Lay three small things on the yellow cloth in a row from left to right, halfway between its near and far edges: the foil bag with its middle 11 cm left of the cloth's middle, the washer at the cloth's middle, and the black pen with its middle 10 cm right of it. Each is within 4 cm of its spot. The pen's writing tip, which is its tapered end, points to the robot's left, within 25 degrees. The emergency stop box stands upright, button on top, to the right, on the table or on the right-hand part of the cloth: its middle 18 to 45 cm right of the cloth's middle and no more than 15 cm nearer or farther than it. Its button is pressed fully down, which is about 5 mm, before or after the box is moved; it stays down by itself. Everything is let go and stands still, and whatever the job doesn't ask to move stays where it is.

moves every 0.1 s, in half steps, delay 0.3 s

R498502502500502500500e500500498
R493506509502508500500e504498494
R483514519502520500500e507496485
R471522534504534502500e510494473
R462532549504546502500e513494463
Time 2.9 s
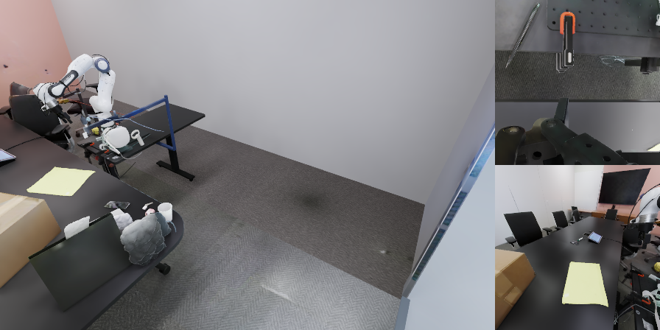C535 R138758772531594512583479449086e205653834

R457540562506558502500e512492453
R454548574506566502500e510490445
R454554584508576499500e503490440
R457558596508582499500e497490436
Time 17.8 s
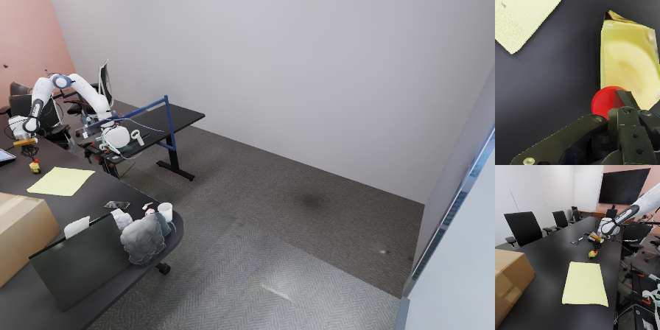C535 R079808709512598483418500443000e141672785

R509578513
R509578513
R509566513
R509554513
R509520513500498500514
R509486513
R514456519500498500505
R518428527500498500495
R530424554502488500500
R546432581502480502500
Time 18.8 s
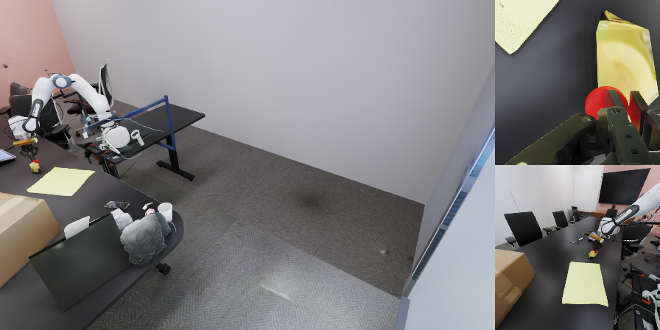C535 R079808709512598483418500443014e142672786

R570458619502460500509
R586478648502446500509
R591490659502432498511
R591492659502424496505
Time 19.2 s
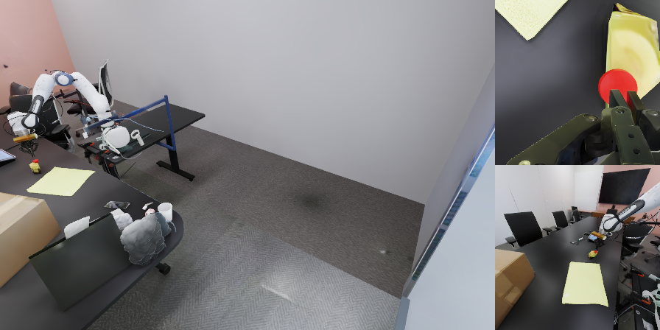C535 R081800715513598486421501438009e146667789

R588490646502418494509
R583490634500416494500
R576490624499414492507
R572490623499414492500
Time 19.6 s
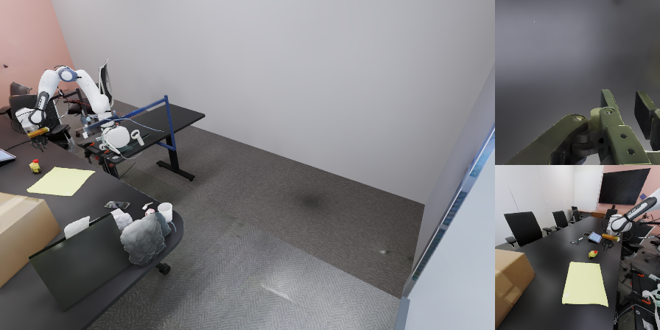C535 R090801737519598493446505416022e153661796

R570490627497412490507
R571492631497414488500
R575494643495414486509
R580496654495416484505
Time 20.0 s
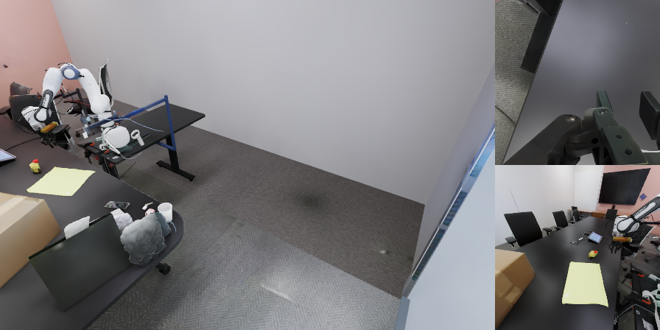C535 R100801754526597503485507401030e159657800

R587506662493424485509
R591516665493432485505
R588530650495454490505
R582542630496472498500
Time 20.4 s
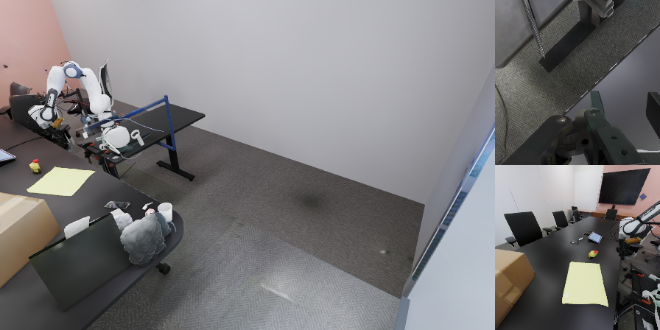C535 R110803774532594513527504404040e163655803

R568546599496484504500
R558548576494490506500
R540534551495494508500
R525526534495494508500
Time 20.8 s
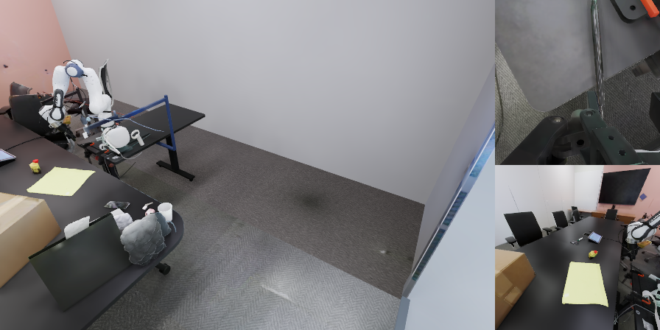C535 R122808796536591519547500412045e167653806

R512514519496496506500
R505508510496496506500
R500506506496496506500
R498504504496496506500
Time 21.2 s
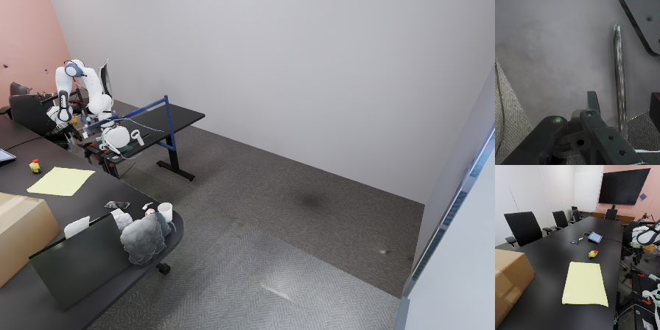C535 R128813803535591520548500412045e166653808

R500504504496496506500
R500504504496498506500
R500504504496498504500
R500500506
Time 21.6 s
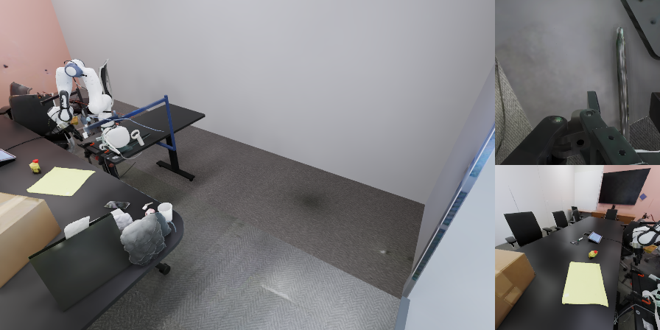C535 R129814804535592520549500413045e166653808

R500498504
R498496502
R498496502
R498494500
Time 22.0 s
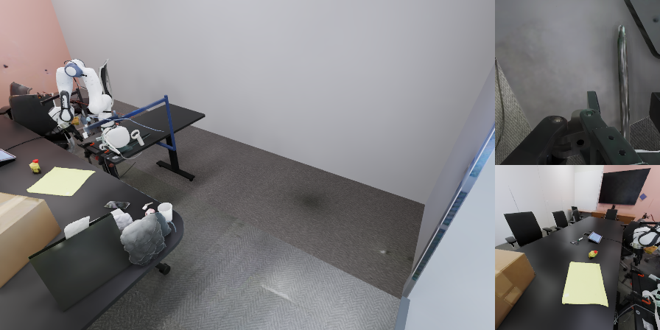C535 R129815804533592519549500413045e166653808

R500496500
hold
hold
hold
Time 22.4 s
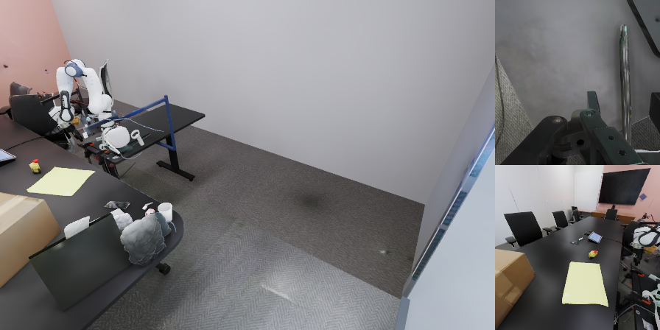C535 R128815804533593518550500413045e167653808

hold
hold
R504504498500500498481
R508508497500500498481
R510510497500500498485
